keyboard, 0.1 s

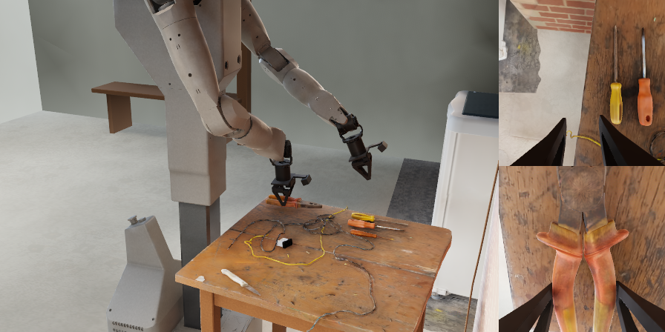R 137 852 1957, 10 99 4, -35 7 -93, 57. L 436 736 1913, 41 90 -13, -32 0 -95, 31. Base. Camera 886, 0 34 94, 100 0 0

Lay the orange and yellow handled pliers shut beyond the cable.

R> d1 f5 w1 x41
